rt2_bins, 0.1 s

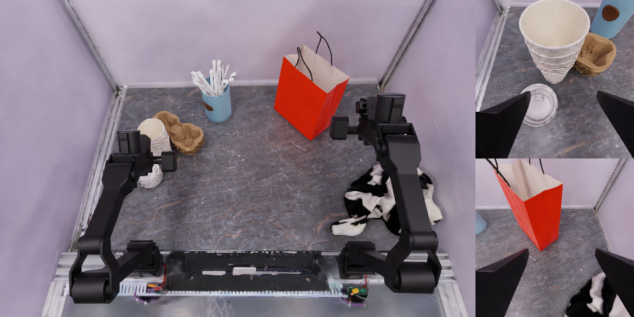R 353 -311 278, 76 -1 -65, -1 -100 0, 86. L 307 310 153, 63 0 -78, 2 -100 1, 86. Camera -150 0 971, 49 4 -87, 1 -100 -4

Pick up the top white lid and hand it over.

0 128 128 128 128 128 128 0 121 129 117 128 132 130 0
